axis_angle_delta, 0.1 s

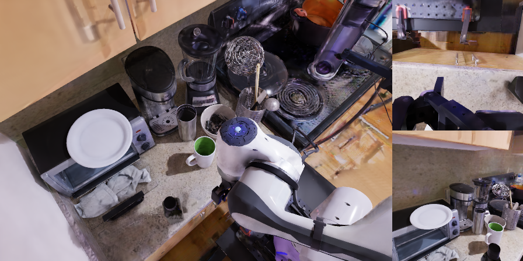R 266 89 249, -11 -3 -99, 1 100 -3, 88. Camera 202 303 1006, 33 -32 -89, -70 -72 0

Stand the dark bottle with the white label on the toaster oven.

position: 0.2 1.3 -0.3; rotation: -0.33 -0.88 -0.35 2.6
